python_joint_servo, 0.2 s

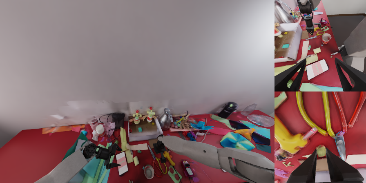R joints -44 -40 89 86 58 33 54, 452 -141 15, -1 0 -100, -8 100 0, 26. L joints -10 58 -24 -110 17 3 55, 355 181 205, 0 -82 -57, -100 0 0, 82. Torso joints -157. Base. Camera 153 62 894, 84 -1 -55, -1 -100 0
right.servo_j([-0.764, -0.704, 1.553, 1.507, 1.014, 0.579, 0.943])
right.gripper.move(0.026)
left.servo_j([-0.173, 1.015, -0.413, -1.926, 0.299, 0.051, 0.963])
left.gripper.move(0.082)
torso.move(-0.157)
base.move(0.000, 0.000, 0.000)

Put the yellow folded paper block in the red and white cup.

right.servo_j([-0.766, -0.709, 1.550, 1.520, 1.005, 0.579, 0.949])
right.gripper.move(0.023)
